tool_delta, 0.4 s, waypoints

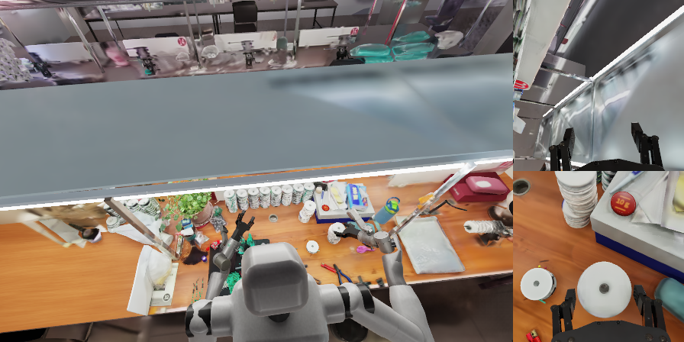R 426 1103 488, -37 73 58, 84 0 54, 71. L -68 997 520, 49 -30 82, -57 -82 4, 71. Camera 1267, -2 77 63, 100 3 0

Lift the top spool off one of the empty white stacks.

R501500513500500500483 L500500500500500500501
